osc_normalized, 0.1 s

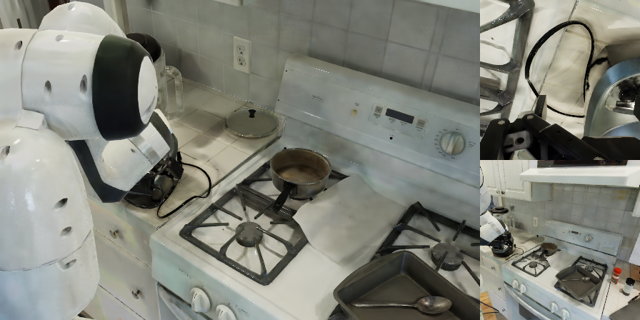R 332 481 105, 38 24 -89, -62 79 -5, 85. Camera 6 -371 827, 44 67 -60, 84 -55 0

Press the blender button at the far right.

[0.006, 0.006, -0.018, 0.000, 0.000, 0.000, -0.99]
